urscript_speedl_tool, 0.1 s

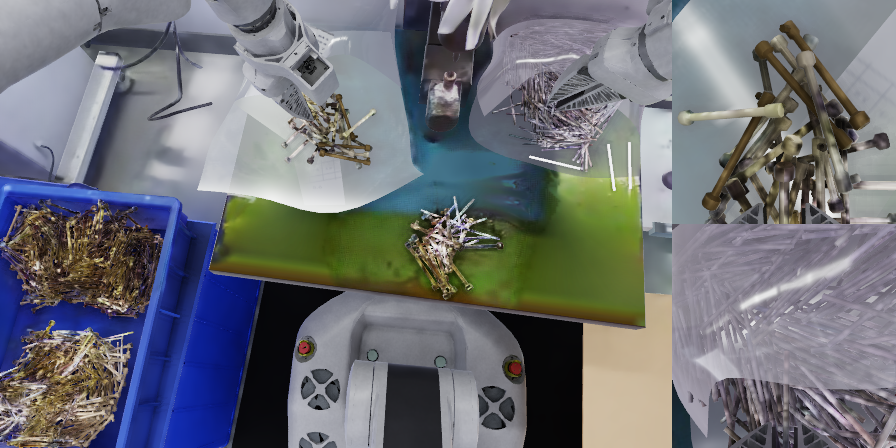R 272 663 400, -31 92 22, 86 37 -34, 10. L -98 677 416, 14 99 9, -70 16 -70, 19. Camera 734, -9 95 31, 100 9 0

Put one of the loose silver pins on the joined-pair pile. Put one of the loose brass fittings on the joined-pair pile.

speedl(in_tool([0.000, -0.005, 0.003, 0.00, 0.00, 0.00]), a=5) # right
rq_move(255) # right
speedl(in_tool([0.000, 0.000, 0.000, 0.00, 0.00, 0.00]), a=5) # left
rq_move(255) # left
